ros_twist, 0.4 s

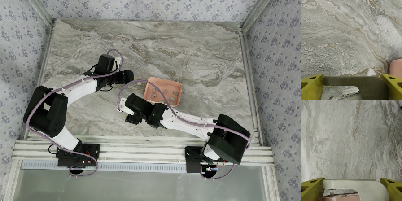R 190 58 84, 30 51 -80, 94 -28 18, 64. L 374 97 48, 41 -48 -77, -16 -87 46, 64. Camera -31 -37 909, 31 0 -95, 3 -100 0

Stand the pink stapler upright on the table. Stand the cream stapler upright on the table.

right_twist: {linear: {x: 0.003, y: -0.001, z: -0.001}, angular: {x: -0.77, y: -0.03, z: 0.44}}
right_gripper: {position: 0.045}
left_twist: {linear: {x: -0.031, y: 0.040, z: 0.002}, angular: {x: -0.27, y: 0.81, z: 0.96}}
left_gripper: {position: 0.045}
